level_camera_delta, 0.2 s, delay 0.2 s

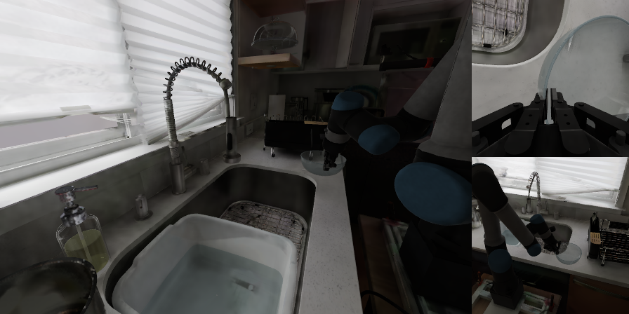R 354 304 685, 11 90 43, 24 -44 86, 4. Camera 368, -1 35 94, 100 2 0

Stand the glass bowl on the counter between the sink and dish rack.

R499504500500500500536
